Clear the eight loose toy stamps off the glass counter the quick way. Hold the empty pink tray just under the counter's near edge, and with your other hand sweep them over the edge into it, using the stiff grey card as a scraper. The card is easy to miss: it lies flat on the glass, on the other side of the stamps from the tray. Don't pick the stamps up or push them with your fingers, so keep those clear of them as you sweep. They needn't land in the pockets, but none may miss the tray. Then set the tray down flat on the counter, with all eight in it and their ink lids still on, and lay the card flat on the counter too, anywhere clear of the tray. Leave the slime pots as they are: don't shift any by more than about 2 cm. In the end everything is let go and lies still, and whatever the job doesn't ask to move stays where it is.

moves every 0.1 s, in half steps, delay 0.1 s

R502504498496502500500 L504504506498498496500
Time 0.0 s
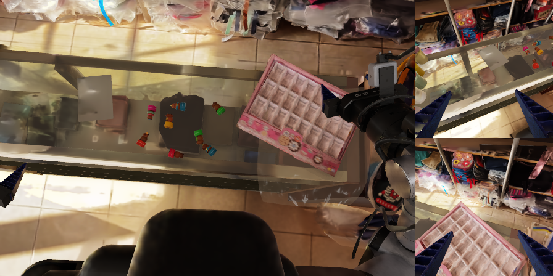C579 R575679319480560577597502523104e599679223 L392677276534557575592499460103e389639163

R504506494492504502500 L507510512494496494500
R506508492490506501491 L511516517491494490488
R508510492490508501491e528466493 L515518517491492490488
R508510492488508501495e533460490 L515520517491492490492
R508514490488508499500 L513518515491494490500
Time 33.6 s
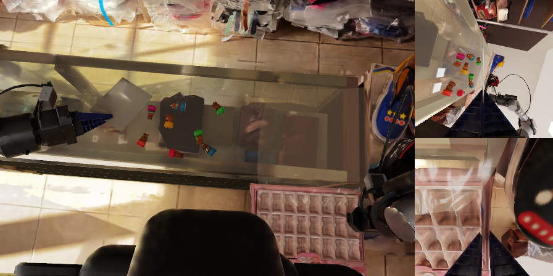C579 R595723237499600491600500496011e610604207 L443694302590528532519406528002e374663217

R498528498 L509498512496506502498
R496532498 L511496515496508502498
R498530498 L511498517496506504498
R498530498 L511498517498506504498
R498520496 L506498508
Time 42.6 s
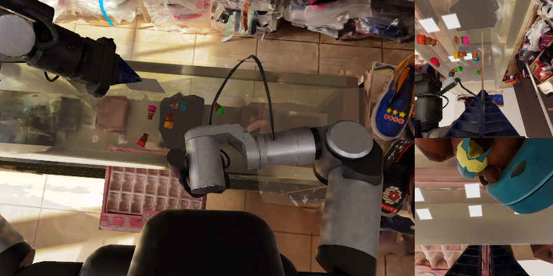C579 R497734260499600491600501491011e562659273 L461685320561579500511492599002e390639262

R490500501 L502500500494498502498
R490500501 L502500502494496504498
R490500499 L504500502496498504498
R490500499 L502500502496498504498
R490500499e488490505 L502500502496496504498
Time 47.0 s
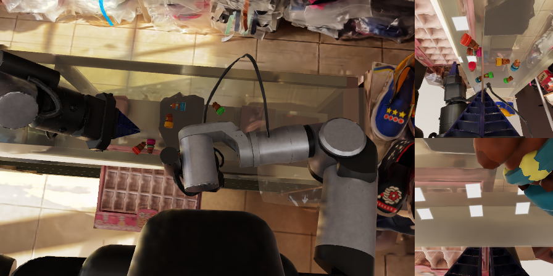C579 R494734261498600491600501491011e559657274 L459693291558581497506499600002e376633243

L498500468
L499500476
L499500478
L499500474
L498500470
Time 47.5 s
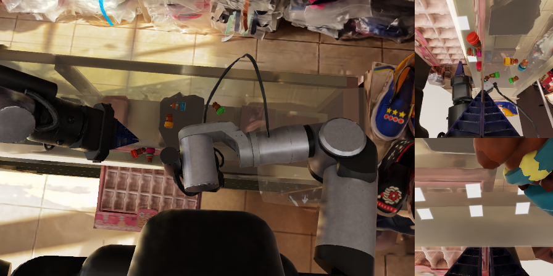C579 R494734261498600491600501491011e559657274 L459693285558581497506499600002e374630238

L498500468
L498500468
L499500478
L499500480
L499500476
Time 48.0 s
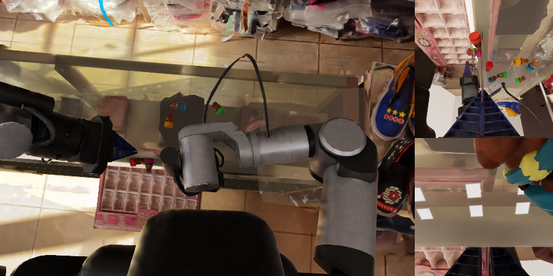C579 R494734261498600491600501491011e559657274 L458693279558581497506499600002e373624233

L499500480
L499500480
L499500480
L499500480
L501482486
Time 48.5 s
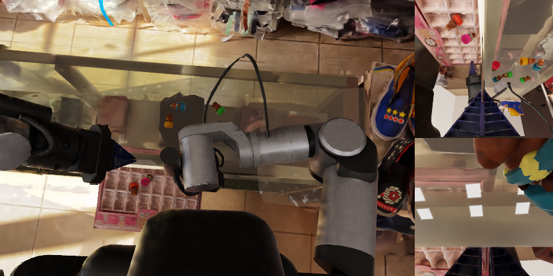C579 R494734261498600491600501491011e559657274 L458693274558581497506499600002e373620230

L500464492
L500456502
L502456508
L502472508
L500490504
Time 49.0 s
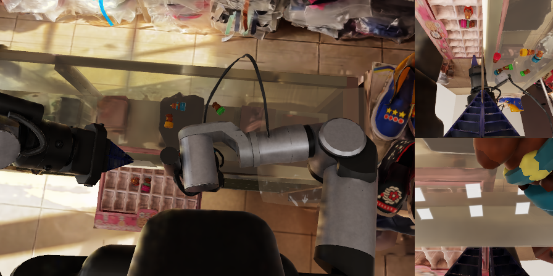C579 R494734261498600491600501491011e559657274 L458685273558581496506500600002e373615228

hold
hold
L500496508500500498498e500506504
L503492528500498494498e497518514
L507490554503494490498e497534528
L510486577505494488498e500544540
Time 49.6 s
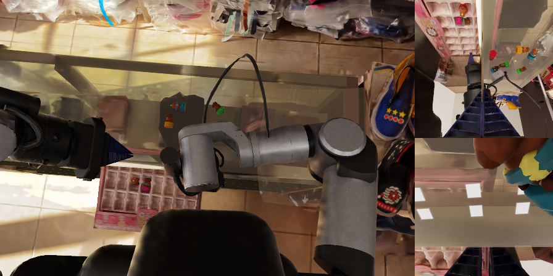C579 R494734261498600491600501491011e559657274 L458683277560580498505499600002e374618230

L513486591503494488498e507550556
L521490599503494488498e518552571
L531496602501496490498e532548582
L541502598498500496498e545538592
L549508591496502500498e561526595
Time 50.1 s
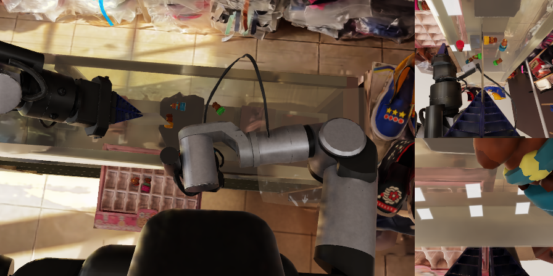C579 R494734261498600491600501491011e559657274 L464681300567574501502497600002e378630246

L554510581496504506498e570514590
L550512571497504510498e574502580
L549508559499504512498e573492568
L540508546501504514498e565488551
L530504534501504512498e554488539
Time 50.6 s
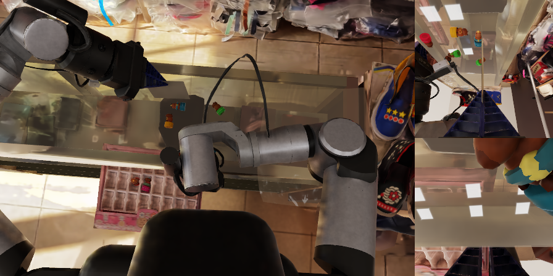C579 R494734261498600491600501491011e559657274 L477684318562578496506500600002e395632266

L517502519500502508498e533490522
L506500508e514496509
hold
hold
hold
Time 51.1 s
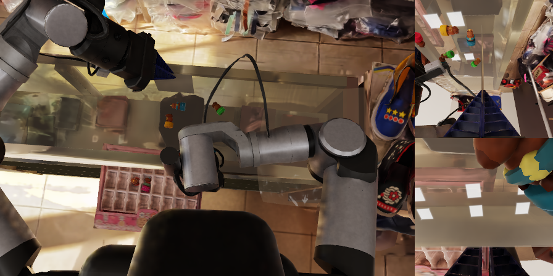C579 R494734261498600491600501491011e559657274 L480684321558581495507500600002e401631271

hold
R510500499 L502512500
R520500497 L500524500
R528500497 L500532496
R528500497 L498534494
R526502497 L500532492
R518502497 L498524494
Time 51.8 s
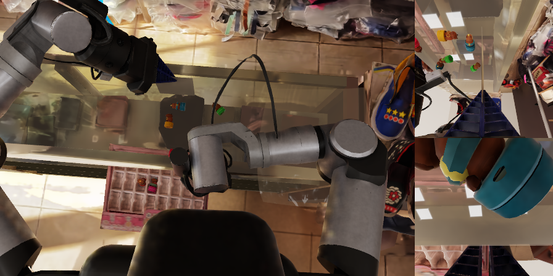C579 R499734261498600491600501491011e564657273 L480690321558581496507500600002e401633271

R520502495 L499514484
R524500495 L497508474
R528500497 L496506468
R516502497 L497506480
R516502497 L497504480
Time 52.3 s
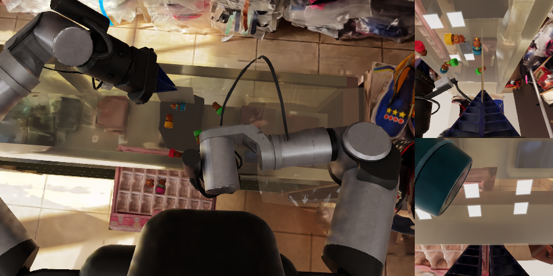C579 R505734260498600491600501492011e569656272 L480692317558581496507500600002e397633268

R522500497 L495502476
R528500497 L496502468
R520502497 L497502476
R514502497 L497502476
R514500497 L497502474
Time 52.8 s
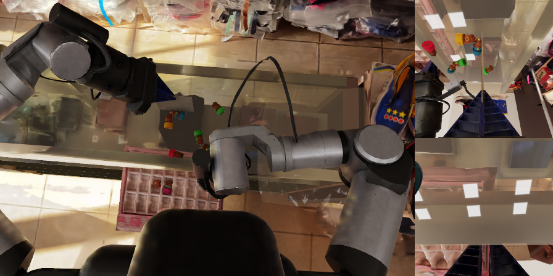C579 R509734260498600491600501492011e574655270 L480692311558581495507500600002e394632266

R516500497 L498504470
R512502499 L497502478
R504502498 L497502476
L497502472
L496502468
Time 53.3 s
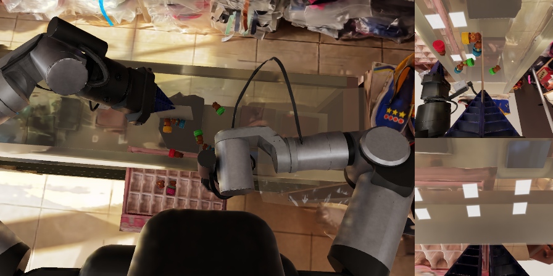C579 R512734259498600491600501492011e576655270 L479692305558581496507500600002e390631262

L497502478
L497502478
L497502472
L496502468
L497502476
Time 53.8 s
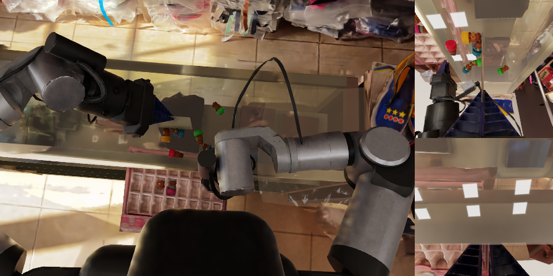C579 R512734259498600491600501492011e576655270 L479692298558581496507500600002e387630259

L497502478
L497502474
L496502468
L497502476
L497502476
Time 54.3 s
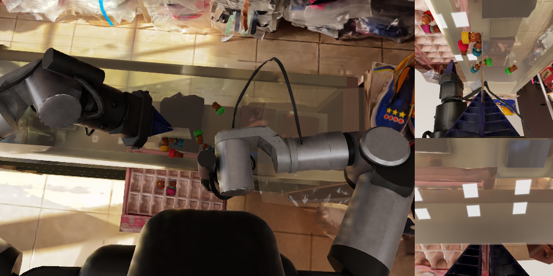C579 R512734259498600491600501492011e576655270 L478692292558581496507500600002e384628255

L495502474
L496504468
L497502476
L497502476
L497502474
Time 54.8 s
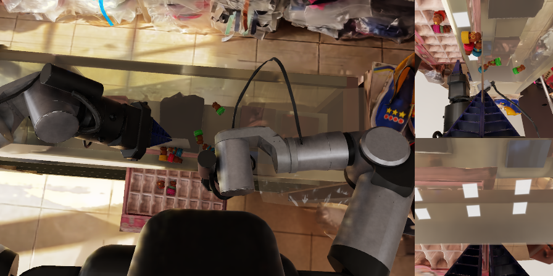C579 R512734259498600491600501492011e576655270 L478692286558581496507500600002e382626252

L498502468
L497502478
L497502478
L495502474
L497504476
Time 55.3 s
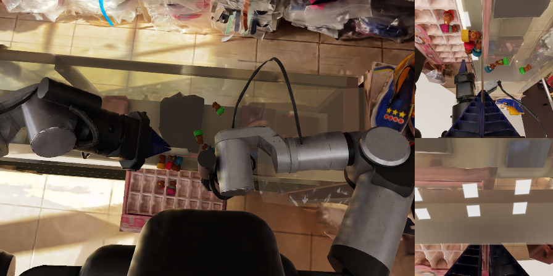C579 R512734259498600491600501491011e576655270 L477692280558581496507500600002e380625249

L497504476
L497502474
L497502480
L497502482
L497502478
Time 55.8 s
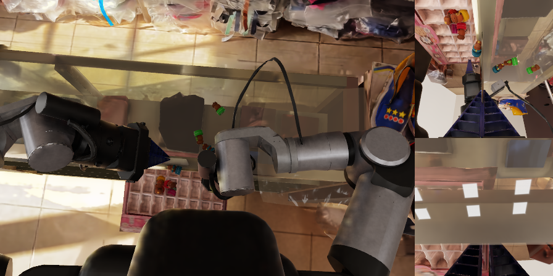C579 R512734259498600491600501491011e576655270 L477692275558581496507500600002e379623246

L497502478
L499494486
L498488494
L500484496
L500484496
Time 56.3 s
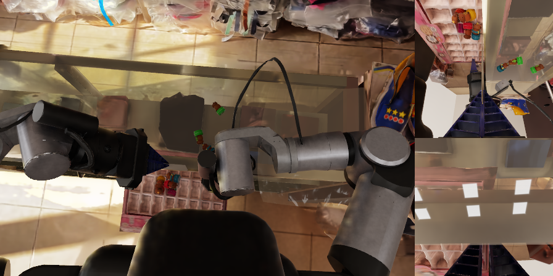C579 R512734259498600491600501491011e576655270 L476691272558581495507501600002e378622244

L500486496
L500488498
L500490500
L500490500
L498490502
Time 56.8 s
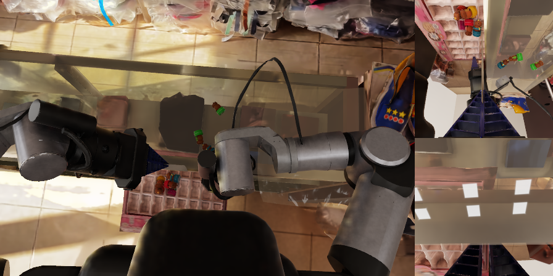C579 R512734259498600491600501491011e576655270 L477688271558581495507501600002e378621243

L498490502
L500492504
L500492504
L500492502
L502492500
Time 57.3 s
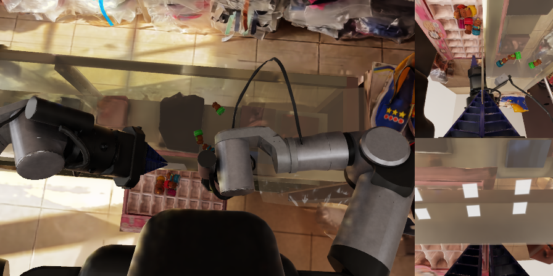C579 R512734259498600491600501491011e576655270 L476687272558581495507501600002e378620243

L500492502
L500490502
L500490502
L500492502
L500492504
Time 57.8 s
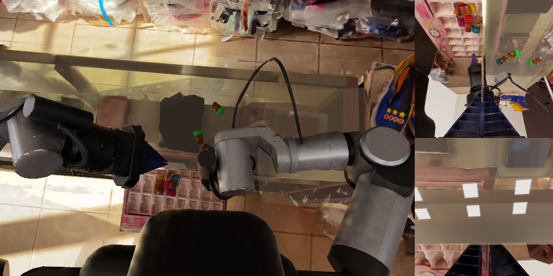C579 R512734259498600491600501491011e576655270 L477685272558581495507501600002e378620243

L500494502
hold
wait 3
L502498506e500500502
L507496524502500498498e505506514
L514494547e512512531
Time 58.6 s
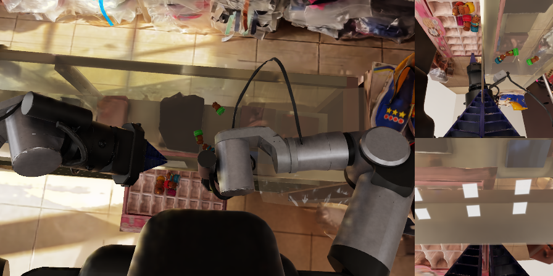C579 R512734259498600491600501491011e576655270 L477683273558581496507500600002e379620244

L521492569502498496498e522518545
L528492588504498496498e531520556
L533492596e541522564
L539494600502500498498e553522569
L543496600e559522567
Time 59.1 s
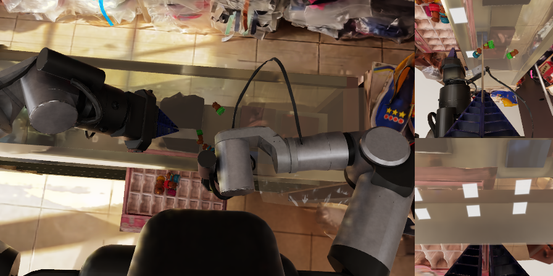C579 R512734259498600491600501491011e576655270 L484681292561580497507498600002e386624257

L547502595e567520565
L550504587e571518560
L548508577498498502498e573516552
L545512564e574512546
L541512552498500504498e568508536
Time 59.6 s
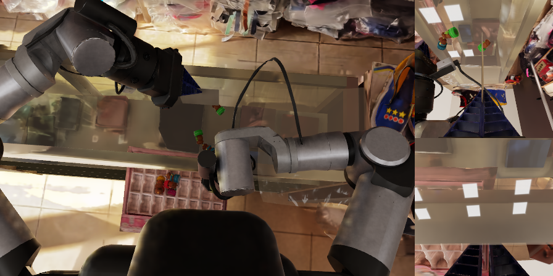C579 R512734259498600491600501491011e576655270 L496682313561579497507499600002e403629272

L534512540e561506529
L527508529498500504498e545506518
L513508517e527504511
L506504506e510500505
hold
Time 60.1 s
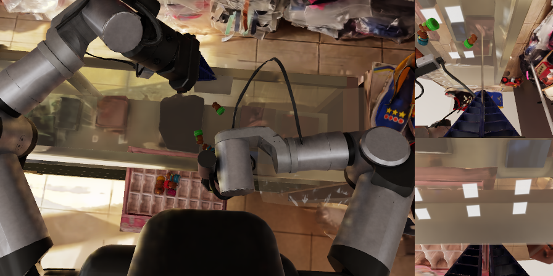C579 R512734259498600491600501491011e576655269 L503684321559581495507501600002e415630278

hold
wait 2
R510500499 L500512500
R518500495 L502522500
R522500493 L500532496
R522500491 L500534494
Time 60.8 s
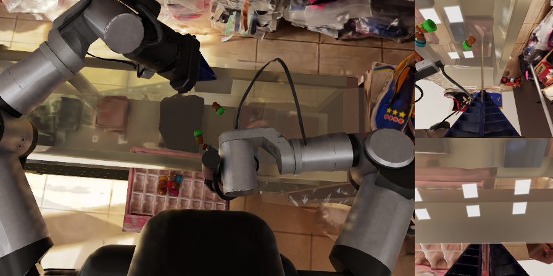C579 R514734259498600491600501491011e578654269 L504686321559581496507500600002e415631278

R524500491 L500534494
R516500493 L500526496
R516500493 L499516486
R520500491 L497510476
R522502491 L495510472
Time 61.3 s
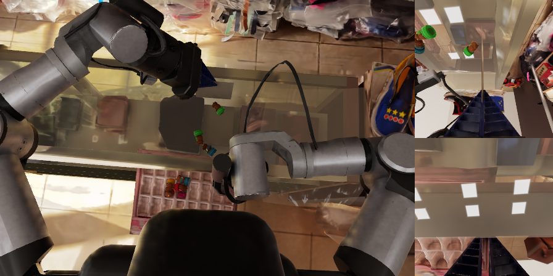C579 R519734257498600491600501491011e583653266 L504692319559581495507500600002e414633277

R522502491 L495508472
R524500491 L496504470
R524500491 L496504470
R514500495 L497504478
R516500493 L497504480
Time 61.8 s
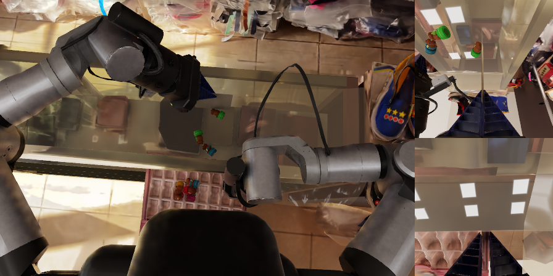C579 R525734255498600491600501491011e589652263 L503692312559581495507500600002e409632275

R520500493 L495504476
R524502491 L496504470
R516502493 L497504478
R508500494 L497504480
R504500498e504508494 L495504476
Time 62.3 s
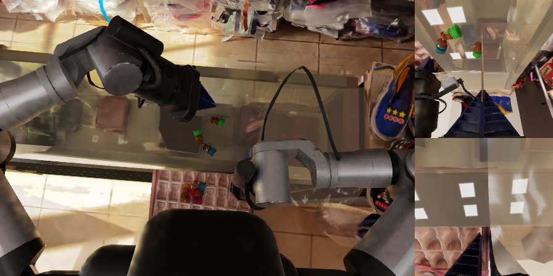C579 R529734254498600491600501491011e593650260 L503692306559581495508500600002e406631274

R506500498e504508494 L494504470
R504500498 L495504478
L497504478
L497504474
L496504470
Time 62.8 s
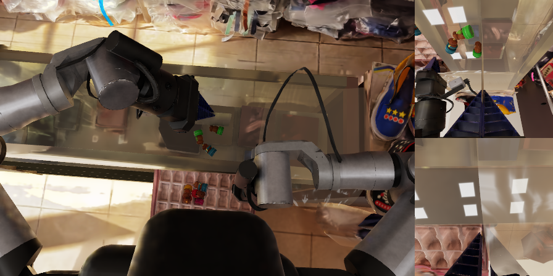C579 R530735253498600491600501491011e594651259 L503692300559581495507500600002e403630272

L495504480
L497504480
L497502476
L496502470
L497502480
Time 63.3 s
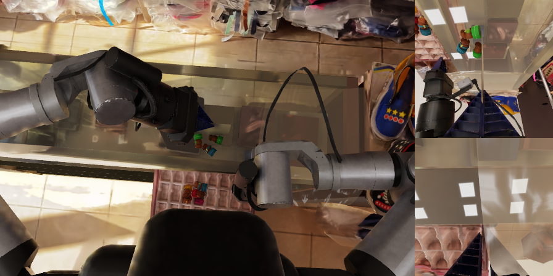C579 R530734253498600491600501491011e594651259 L502692294559581495507501600002e400629270

L497502480
L497502476
L496502470
L497500480
L497500480
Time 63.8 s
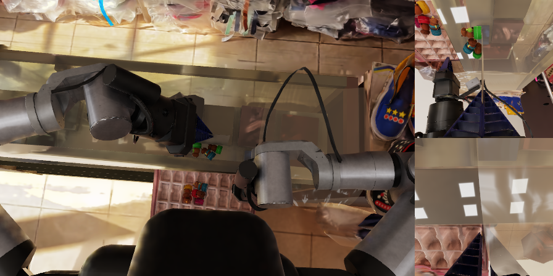C579 R530734253498600491600501491011e594651259 L501693288559581495507501600002e398628268

L497500476
L498502470
L497502480
L497500480
L497500476
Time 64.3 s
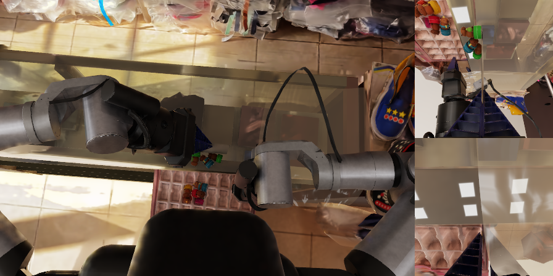C579 R530734253498600491600501491011e594651259 L501693283559581495507501600002e396627267

L497500472
L497502472
L497502472
L497500482
L497500482
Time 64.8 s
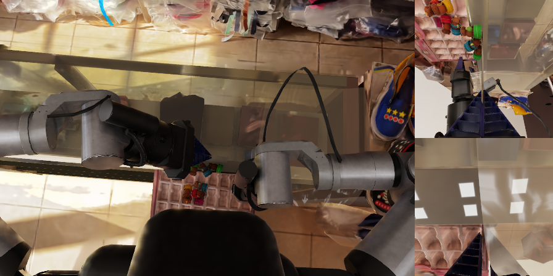C579 R530734253498600491600501491011e594651259 L501693276559581495507501600002e394625265

L497500478
L499502482
L499500484
L497500482
L497500482
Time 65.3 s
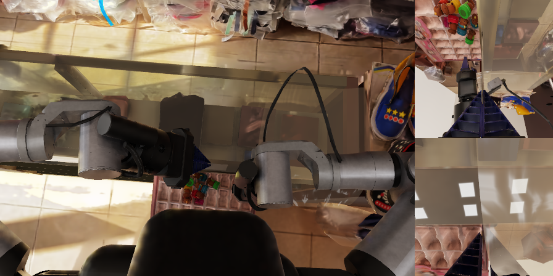C579 R530734253498600491600501491011e594651259 L500693272559581495507501600002e393624264

L499494490
L500486496
L500484500
L500486500
L500486500
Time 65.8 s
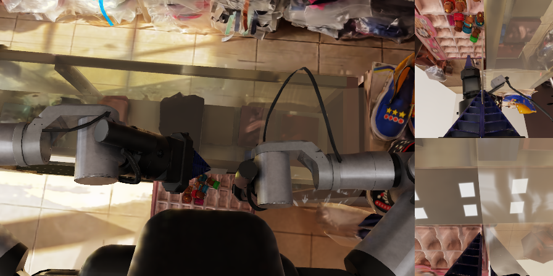C579 R530734253498600491600501491011e594651259 L500690269558581495507501600002e393623263

L500488500
L498490500
L498492502
L500492502
L500492504
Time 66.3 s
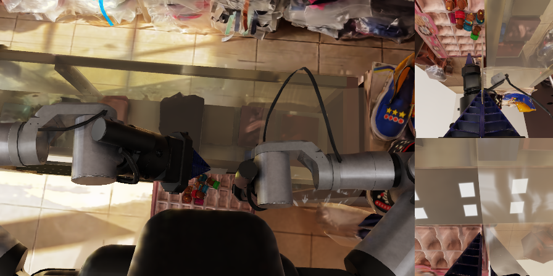C579 R530734253498600491600501491011e594651259 L500688269558581495508501600002e393622263

L500492504
L500492504
L500492504
L500492504
L500492504
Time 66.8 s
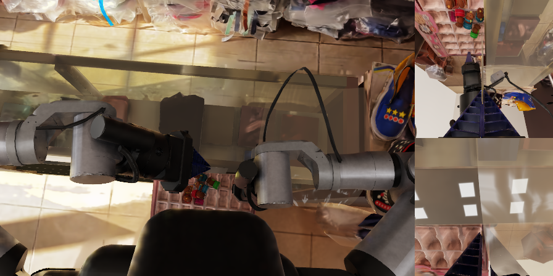C579 R530734253498600491600501491011e594651259 L500686270558581495508501600002e393621263

L500492504
L500492504
L500492504
L500492504
L500494504
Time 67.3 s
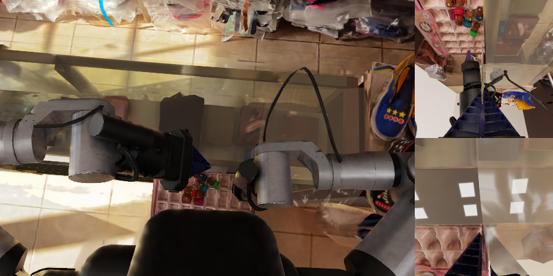C579 R530734253498600491600501491011e594651259 L500685270558581495508501600002e393620262

L500496504
hold
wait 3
R506500498 L494500508506502498498
R510500497 L487502513510504497498
R520500493 L485504513510506495498
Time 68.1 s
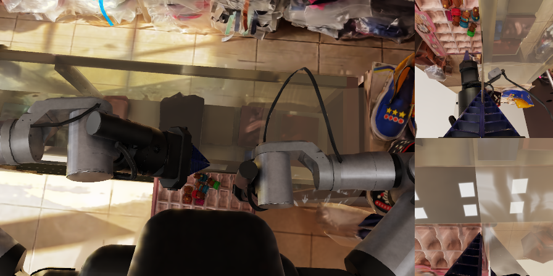C579 R531734253498600491600501491011e595651258 L499684272559581497509498600002e392620261

R526500491 L485504513508506494498
R529500489 L487504515508506496498
R527500489 L487504515508506496498
R527500489500502500490 L487504515508504494498
R529502489 L485504515508504494498
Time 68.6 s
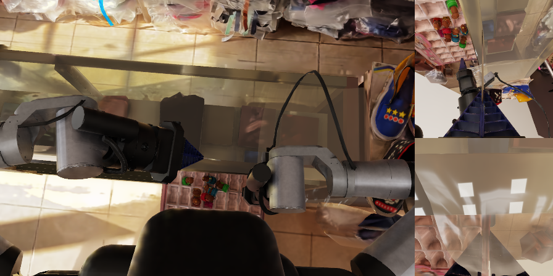C579 R537734251498600491600501491011e600648253 L496684276562578500515488598002e388622258

R529502489 L485504515510506495498
R531500490498502498490 L485504515510506495498
R531500490498504498490 L485504515508504496498
R529502489 L485504515508504496498
R529502487 L487504515508506494498
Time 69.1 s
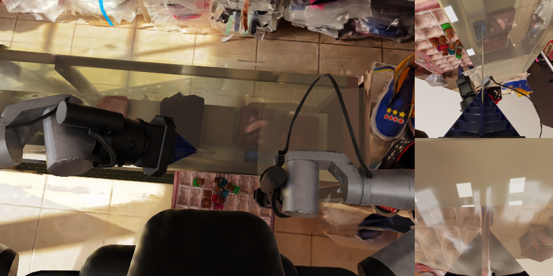C579 R544734249499600491599500489011e605644248 L492685279566575504519478596002e384623254

R529500489500502500490 L485506515508506494498
R529500489 L485504517508504496498
R531502490500504500490 L485504517508504496498
R531502488 L487504515508504494498
R531500488 L485504515508504494498
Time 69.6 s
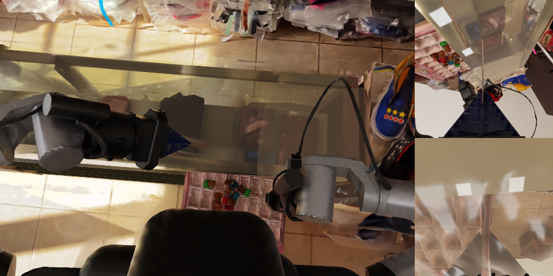C579 R551734247498600491599501487011e609639241 L489686283569572507524469592002e381624250

R518500491 L490504509506502496498
R520502493500502500490 L489504511506502496498
R524502491500504500490 L489504513508506496498
R531500490 L485504517508506496498
R529500489 L485504517508504496498
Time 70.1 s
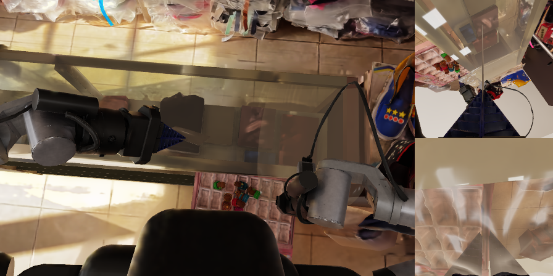C579 R557734245498600492599500486011e612634235 L486686287572569509527461588002e379625247

R531500488498502500490 L485504517508504494498
R531502488 L485504515508504494498
R520502491 L489504511506502498498
R520500491500504500490 L489504511506504498499
R524500491 L487504513508506496498
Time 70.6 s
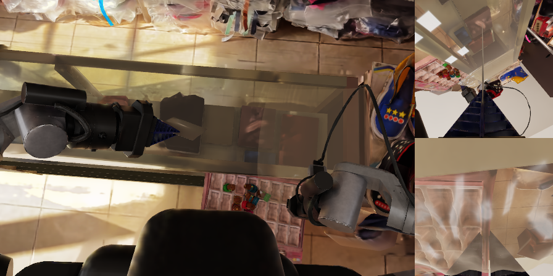C579 R564734243498600491599501485011e614629229 L483687290575566510529453583002e378627245

R531502490 L485506515508504494498
R531502490498504500490 L485506515508504494498
R533500488 L485506517508504496498
R531500490 L485504517508504496498
R520502491 L490504509506504496498
